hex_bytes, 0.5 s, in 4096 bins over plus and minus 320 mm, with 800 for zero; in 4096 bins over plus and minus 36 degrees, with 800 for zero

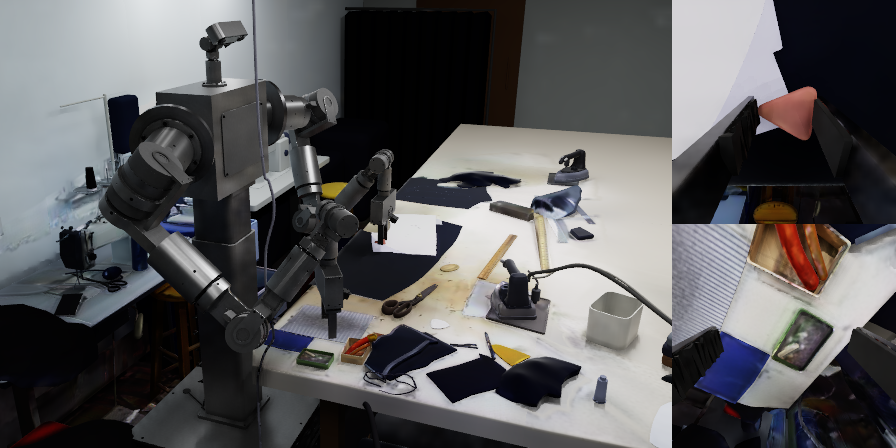R -18 792 1436, 0 100 0, 18 0 -98, 96. L 166 835 2130, -1 100 0, -35 0 -94, 38. Camera 886, 0 34 94, 100 0 0

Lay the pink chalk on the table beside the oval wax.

800800800800800800002A5A92A7EC84E87BCB4B45
